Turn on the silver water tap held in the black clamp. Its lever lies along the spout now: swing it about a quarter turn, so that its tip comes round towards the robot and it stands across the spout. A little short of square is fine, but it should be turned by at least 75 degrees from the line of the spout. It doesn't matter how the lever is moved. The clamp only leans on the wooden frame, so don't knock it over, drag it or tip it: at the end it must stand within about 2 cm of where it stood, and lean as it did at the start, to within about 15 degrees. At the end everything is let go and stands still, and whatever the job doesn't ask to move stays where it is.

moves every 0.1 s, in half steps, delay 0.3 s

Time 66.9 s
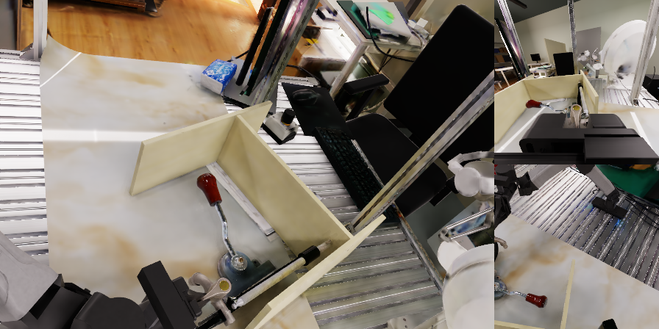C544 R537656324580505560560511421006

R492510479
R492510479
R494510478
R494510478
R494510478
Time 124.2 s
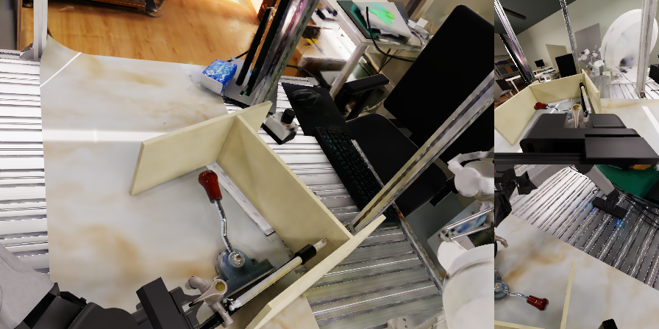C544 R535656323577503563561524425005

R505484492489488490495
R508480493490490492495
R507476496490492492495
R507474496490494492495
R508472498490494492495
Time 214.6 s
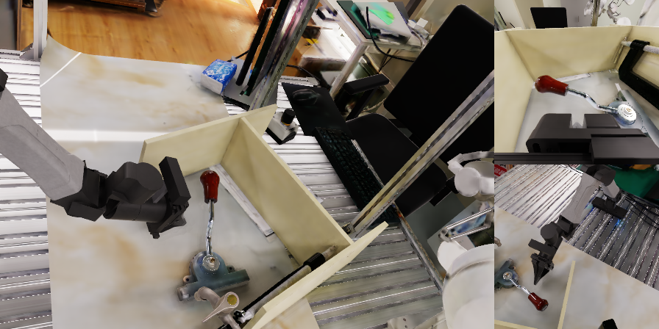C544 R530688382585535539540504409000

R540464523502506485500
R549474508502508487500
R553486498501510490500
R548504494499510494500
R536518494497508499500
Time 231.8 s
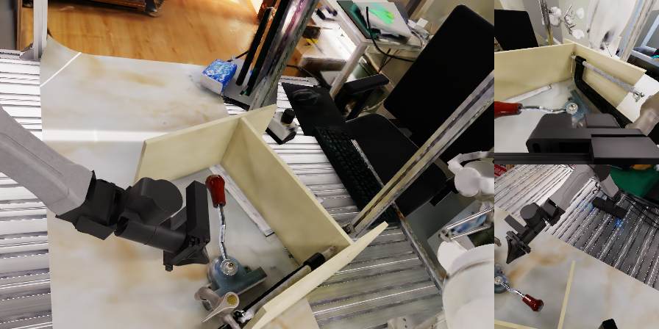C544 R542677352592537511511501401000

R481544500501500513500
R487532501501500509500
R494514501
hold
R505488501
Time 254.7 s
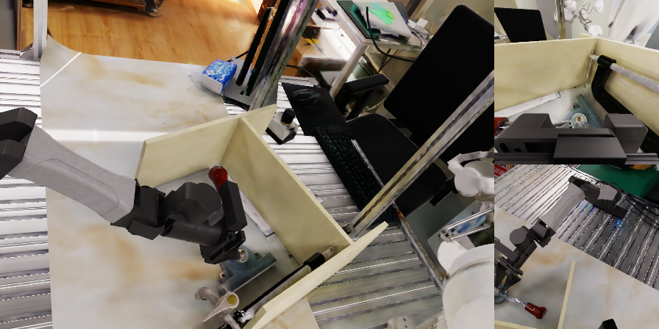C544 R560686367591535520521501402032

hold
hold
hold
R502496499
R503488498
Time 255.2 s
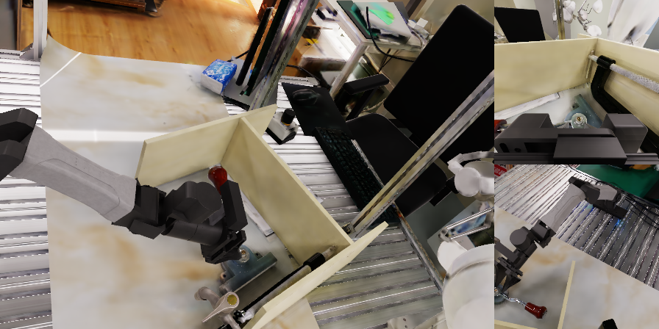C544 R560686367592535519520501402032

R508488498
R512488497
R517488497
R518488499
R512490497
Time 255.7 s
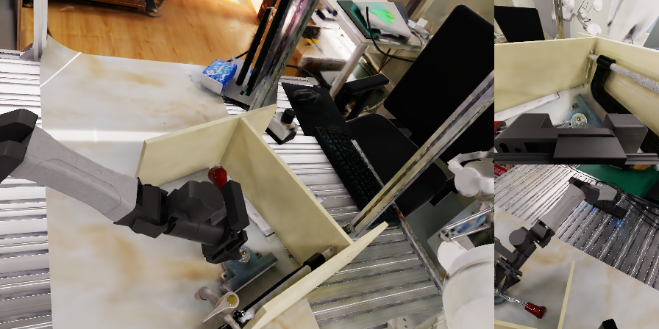C544 R561686367591536519520501402031

R510492497
R505492497501500497468
R505492497501500497468
R502492499501498497481
R501492502
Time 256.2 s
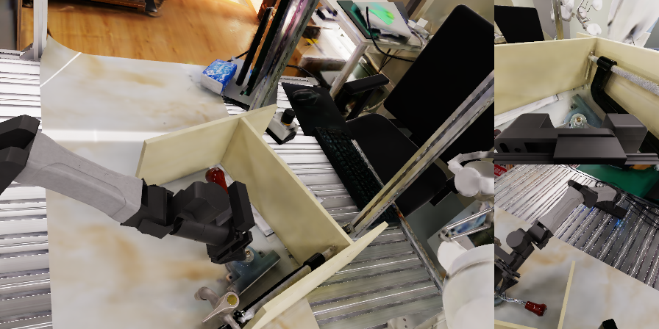C544 R563686367592536518519501402025

R503492501
R502492499
R503492501
R503492501
R503492501
R501492502
R502492499
R503492501
R501492502
R500492504
R501492502
R501492502
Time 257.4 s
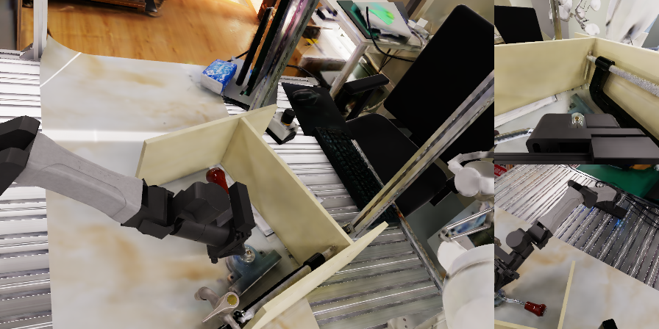C544 R563686367592536517518502402000

R501494502
R501492502
R502494499
R497484499
R495476499501500495500
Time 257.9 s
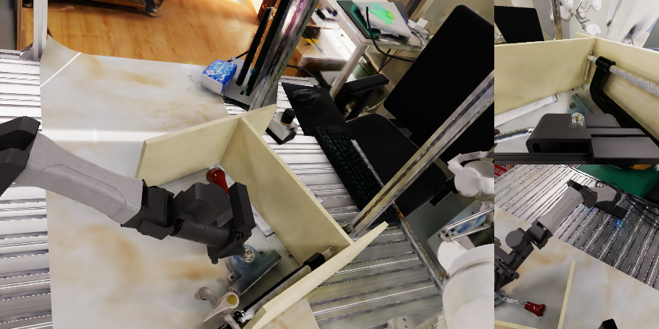C544 R563686367591536518519502402000

R495468499502500492500
R495462499503502489500
R500460500504502491530
R504458500504502491530
R513458502503502489524
R523458491502508487500
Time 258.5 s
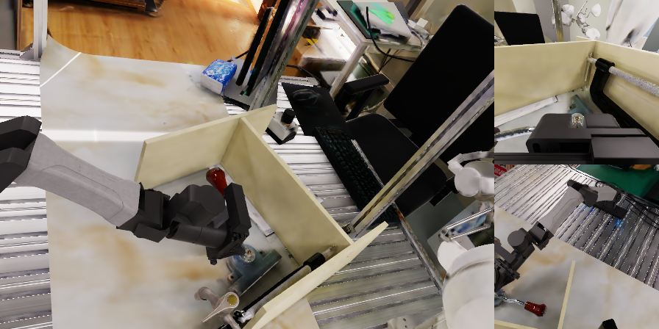C544 R563686367593531520520502402003

R529458487501508486500
R532460488502508487500
R528464488500508488500
R521470488501508490500
R515476486501508490500
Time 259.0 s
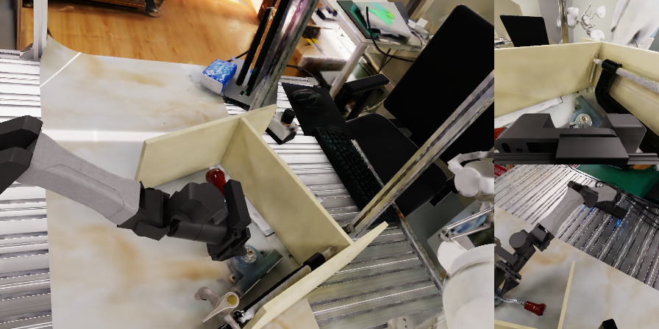C544 R564686370593530523523502403030

R515482486501508490500
R515486486501508490500
R513490487500508493500
R512494486500508493500
R511496487501508495500
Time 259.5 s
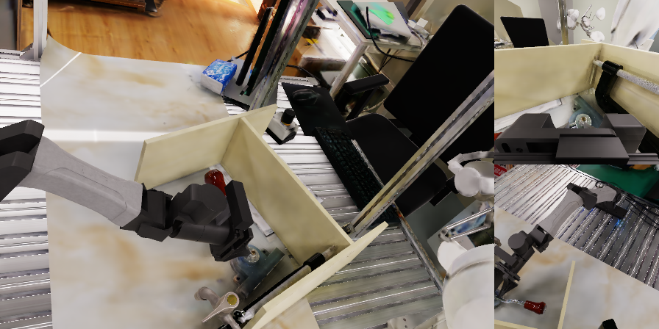C544 R565686370593528523523502403030

R511496487501508495500
R510496485500508496500
R508496486501508497500
R508496486501508497500
R508496486501508497500
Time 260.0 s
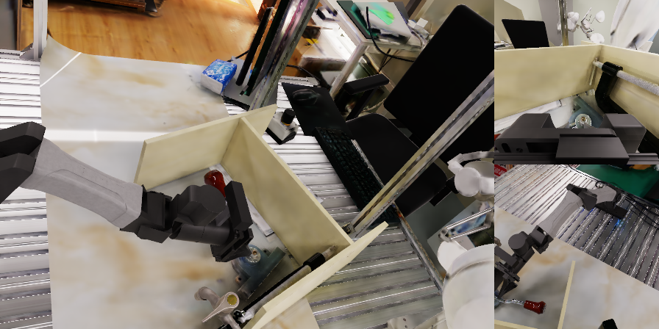C544 R566686370594526523523502403030

R506496487501508497500
R506496487501506497500
R504496488
R503496489
R504496491
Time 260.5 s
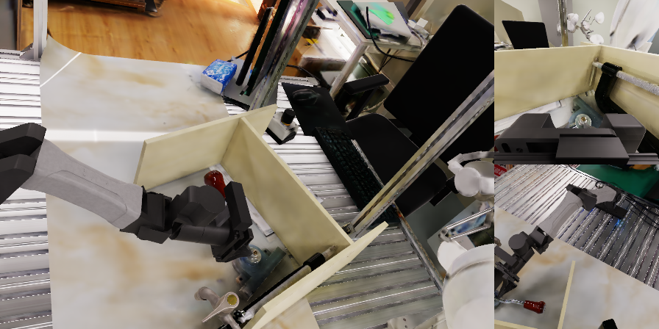C544 R567686370594525523523502403030

R504496491
R504496491
R500496493
R500496493
R500498493
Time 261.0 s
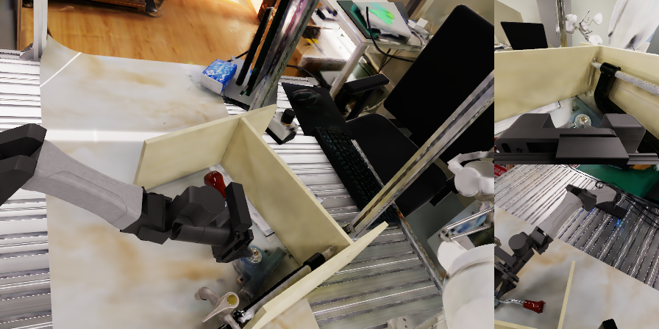C544 R567686370594525521522502402030

R500496493
R500498493
R500498493
R500498496
R500498496
R500498496
R500498496
R501498497
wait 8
R496490498
R493484497
R491472496
R488460496
R492452498
R494442501501498497500
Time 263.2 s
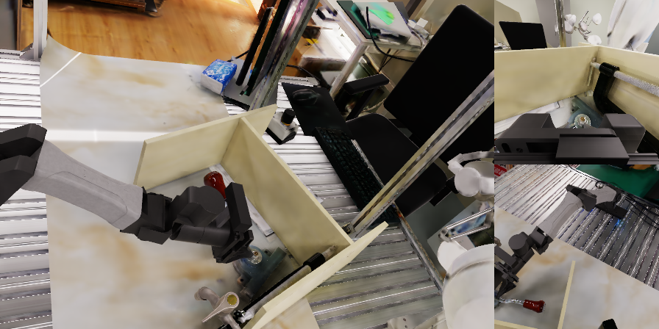C544 R567686369595525521521502402030

R498440508502498492500
R497438511503496489500
R499438514502496485500
R502438515504494484500
R512436516505494481500
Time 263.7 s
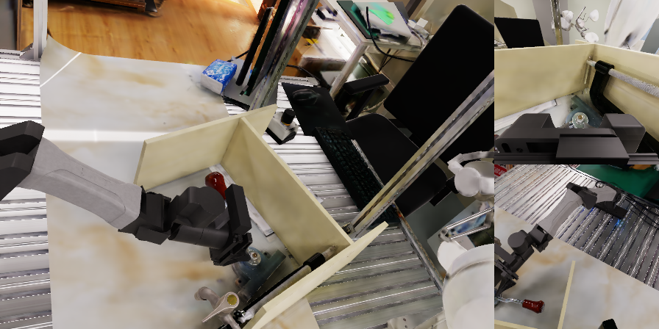C544 R566686367594528518518502402030

R523430519505492478500
R523430519505492478500
R529430517504492476500
R533430527504490476500
R533430536505490474500
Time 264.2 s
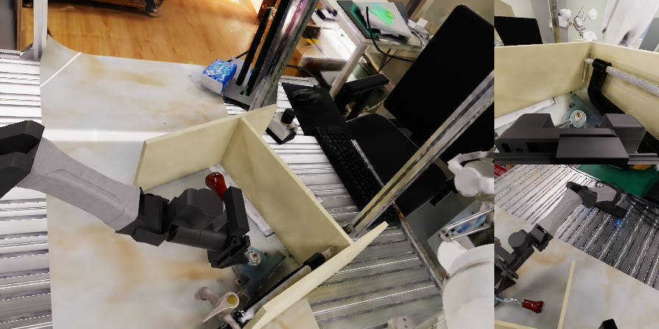C544 R565687365595528517517502401030

R530432538506488475500
R529434536504488476500
R531436532504488476500
R527438533505488478500
R520440533504488479500
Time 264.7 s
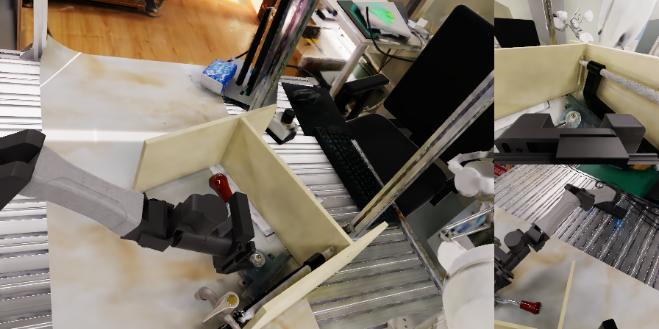C544 R568686363595527515515502401030

R515440533505490481500
R514440531505490481500
R513440534504490479500
R513440534504490479500
R514440531504490479500
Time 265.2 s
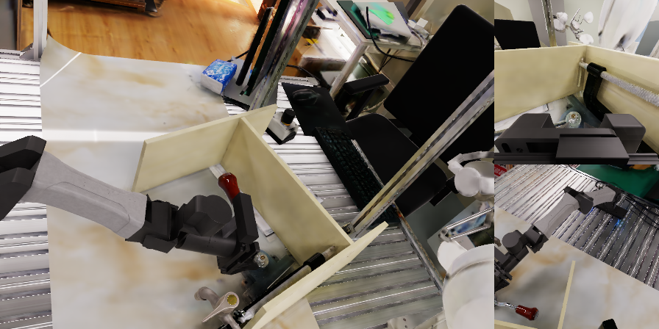C544 R570686363595526516516502401030

R513442529504490479500
R512446528503492482500
R507462524503494486500
R504476514503496493500
R500488512
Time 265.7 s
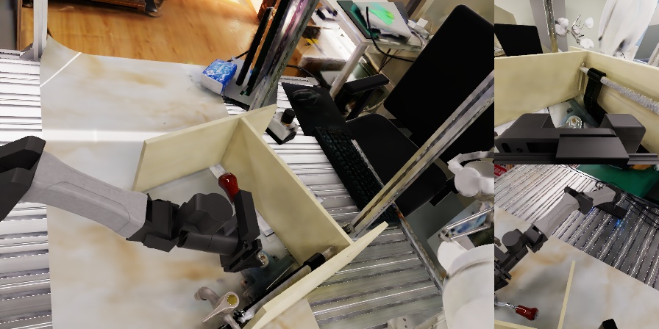C544 R572682364596522517517502401030

R498496508
R497500507
R499500505
R498500504
hold
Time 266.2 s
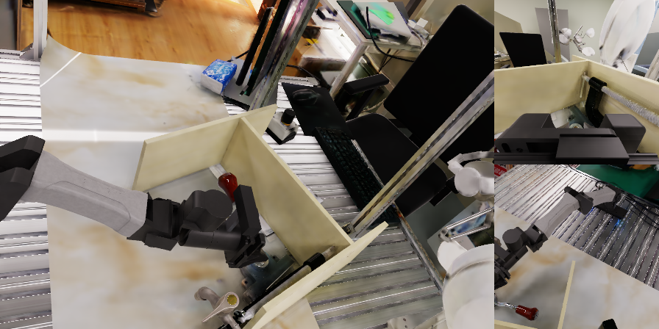C544 R573679365597517519519502402030

hold
hold
hold
R502500499500500496500
R504502500501500490500
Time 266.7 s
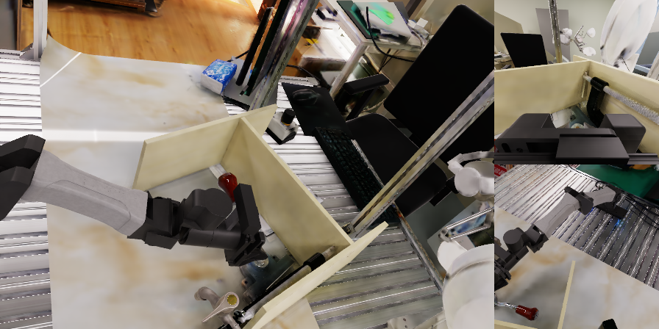C544 R573679366597517520519502402030

R509502499501500486500
R512508500502500485500
R513514502502500487500
R513526502502500492500
R510538501
R507538500
R504536502
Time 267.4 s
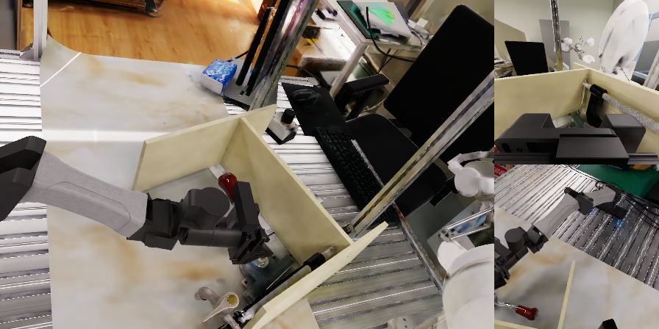C544 R575675366598508520520502402030

R503534501
R503534501
R503538501
R503540501
R501540502
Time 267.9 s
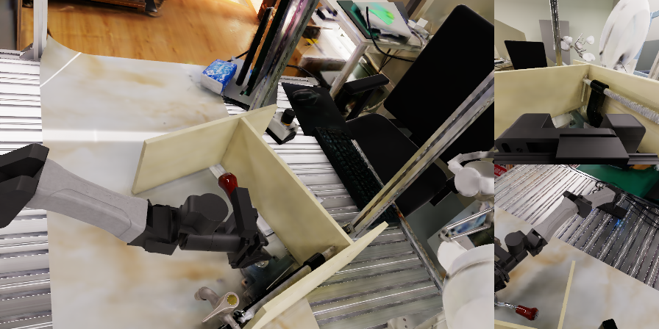C544 R575679366598508520520502402030

R500536500
R501530502
R503530501
R500534500
R500534500
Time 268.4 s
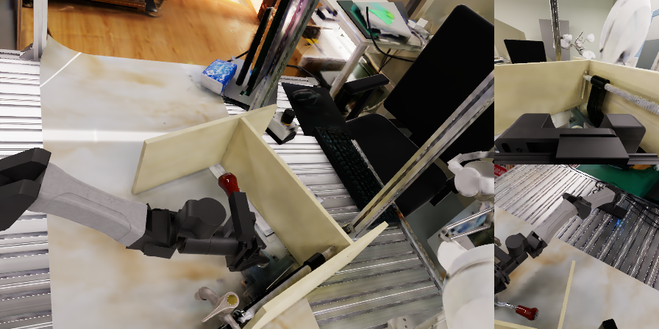C544 R575682366598507520520502402030

R500530500
R500528500
R500528500
R500526500
R500516500
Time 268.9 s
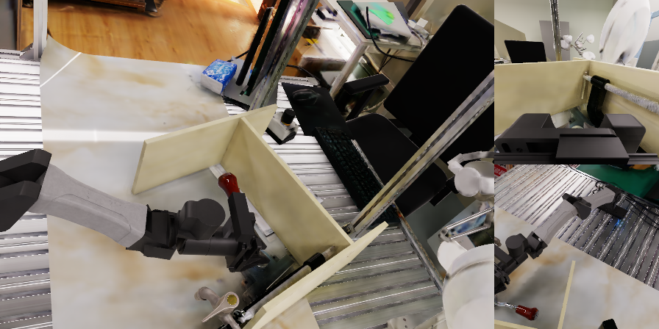C544 R576682366598507520520502402030

hold
hold
hold
R500500500500500500470
R500502500500500500470
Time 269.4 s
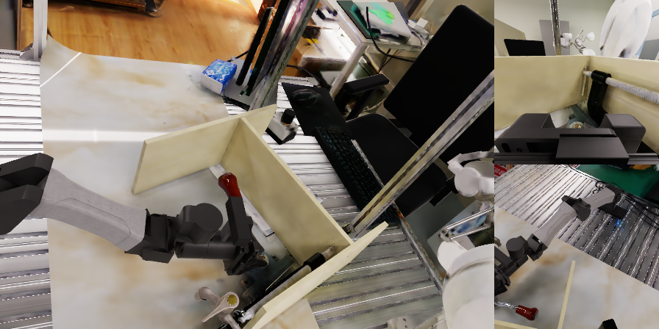C544 R576686366598507520520502402030

R500500500500500500484
R500500500500500500489
R500502500500500500489
R500500500500500500489
hold
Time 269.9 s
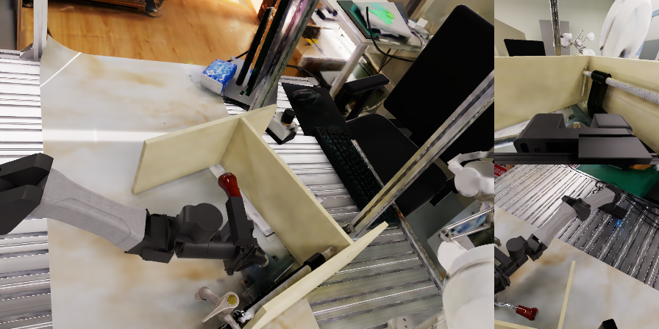C544 R576686366598507520519502402011

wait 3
R495500503
R492500507
R489500509
R484500512
R478502511
R475502508498502508490
R472502503498502508490
R471502499499504510490
R470500493498502508490
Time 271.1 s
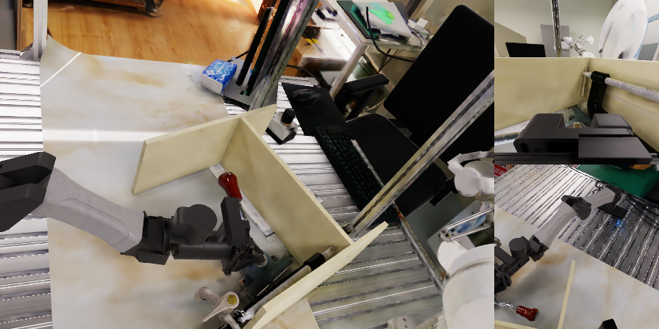C544 R575686366598503519519502402011

R468500486498502508490
R469500484498502508490
R474500481498502508490
R479500480498502508490
R479500480498500508490
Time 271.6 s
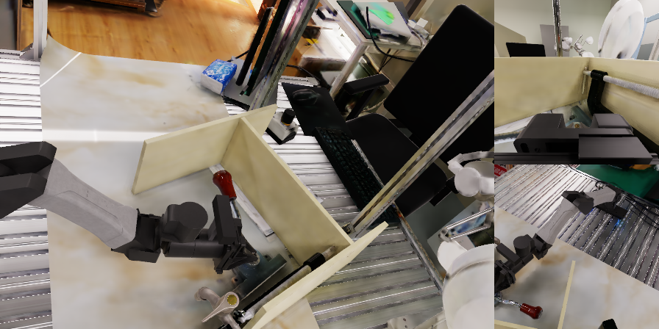C544 R570686366598503519519502402011

R476500480498500508490
R479500480499500510490
R482500478499500510490
R483500475498502508490
R484500477498502508490
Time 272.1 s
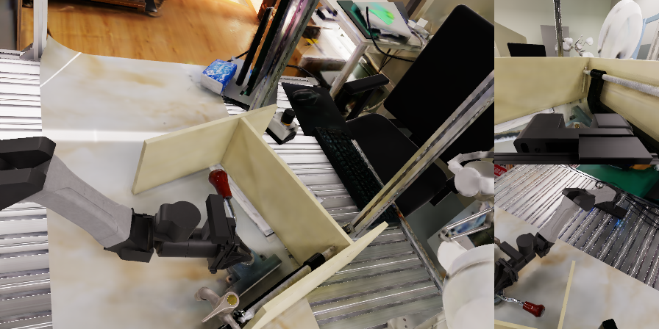C544 R567686366598503519519502402011

R486500476499502510490
R488500477499502510490
R489500478499502510490
R488500477499502510490
R489500478499502510490
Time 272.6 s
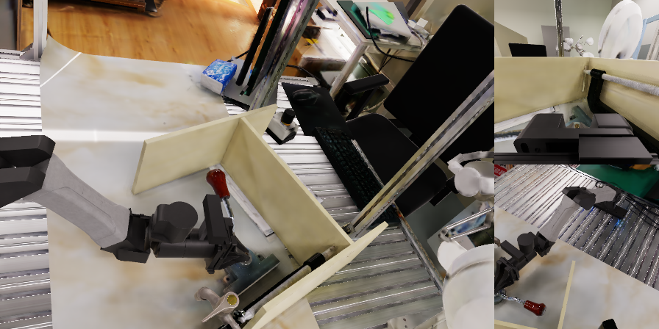C544 R566686366598502520520502402011

R492500479498504508490
R496500481499504505490
R500500484
R502500487
R503498489
R501498490
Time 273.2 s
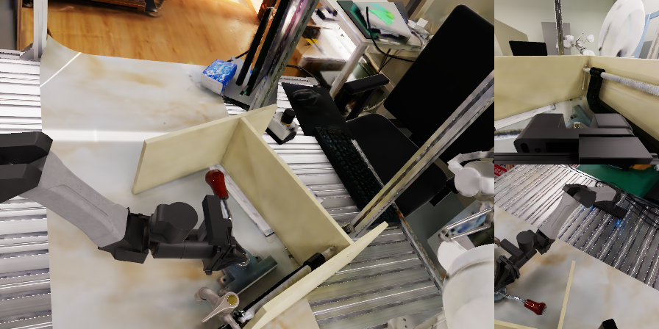C544 R565686364598506521521502402011

R501498490
R502500492
R502500492
R502498492
R502498492
R501498495
R501498495
R502498496
hold
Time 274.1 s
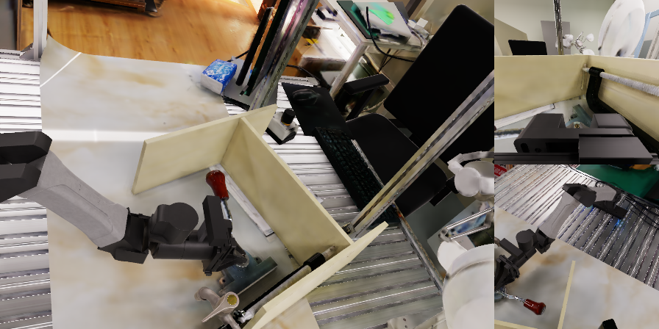C544 R565686364598507520520502402011

hold
hold
hold
hold
R502498499500496500490
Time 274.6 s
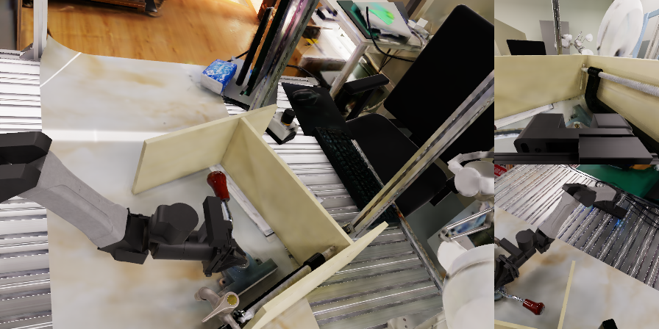C544 R565686363598507519519502402011

R501498497500492500490
R501498495500486500490
R500498493500482500490
R501498497500480500490
R499498503502478499490
R500498512501478497490
R499498522501478497490
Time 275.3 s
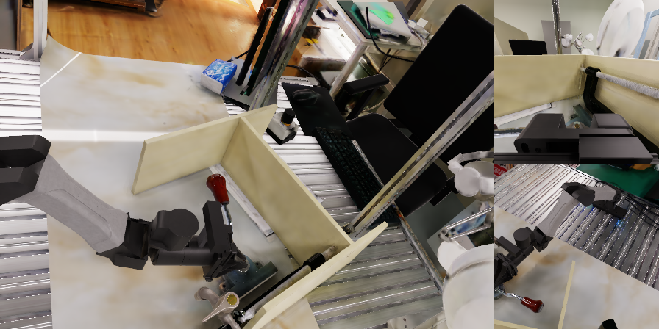C544 R565686360597507522522502402011

R500498528502482496490
R501498532502484496490
R502498534502486496490
R502498534502486496490
R501498532502486496490
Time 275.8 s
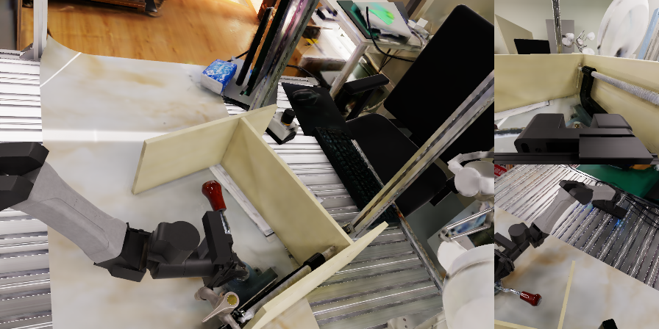C544 R564686356596508526526502404011

R501498532502488496490
R500498531502490496490
R499498529502490496490
R499498522502492496490
R499498517502494496490
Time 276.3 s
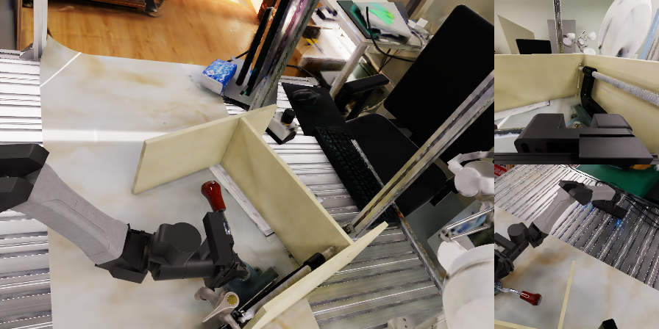C544 R565686357596508528528502404011

R498498515
R498498513
R497498511
R499498510
R499498510
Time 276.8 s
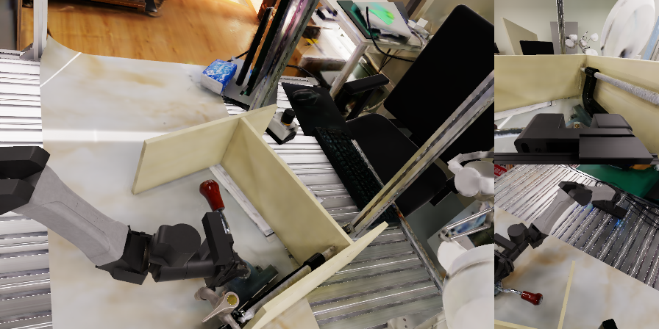C544 R565686358595507531530502405011

R498498508
R500498507
R499498505
hold
hold
R500498493
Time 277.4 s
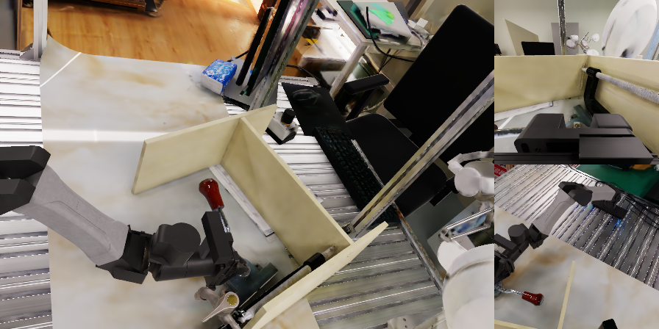C544 R565686359595506532531503405011

R500498493
R500498493
R500498493
R500498493
R500498496498502501523
R499498498498502501523
R499498498498502501521
R498500497
R496496493
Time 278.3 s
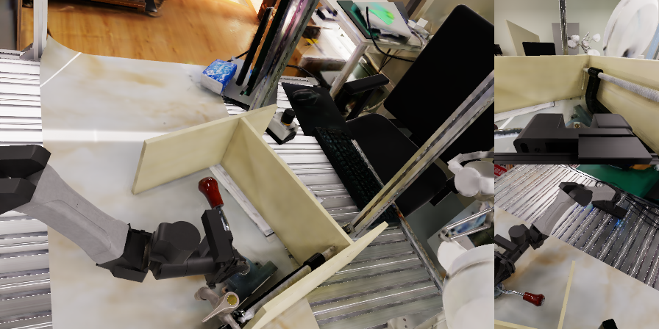C544 R565686360595506532532503405022

R495488491
R487474487
R481460484
R466450479497504502500
R457438472496506500500
